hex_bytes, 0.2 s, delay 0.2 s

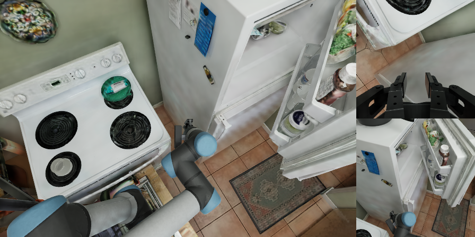R 35 844 323, -20 85 49, 2 -49 87, 29. Camera 1074, 0 91 42, 100 0 0

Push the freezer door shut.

56A7E469B7227098CBFFE
